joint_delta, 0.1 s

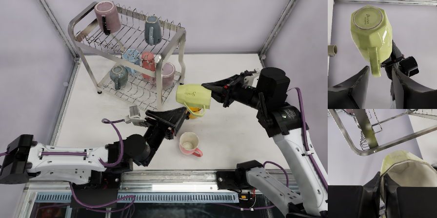R joints 13 51 58 -27 -34 92, 240 -125 357, 65 71 -28, -35 -4 -93, 5. L joints -84 67 39 33 -53 -87, 155 -42 332, 86 -50 7, -5 7 100, 38. Camera -126 2 848, 50 2 -87, 0 -100 -2

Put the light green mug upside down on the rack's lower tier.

R498494503534490506495 L501504502501503499501
